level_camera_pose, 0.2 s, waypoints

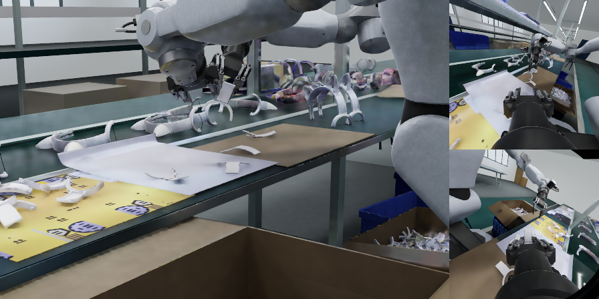R 0 173 1382, -14 52 -85, -94 -35 -6, 26. L -43 158 1213, 12 44 89, 97 -25 -1, 44. Camera 323, 0 21 98, 100 0 0
R500543596486552415406465494026 L489539553512544589597475499044

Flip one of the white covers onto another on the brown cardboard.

R499546597490564423409463482015 L489543551508553585596475507045
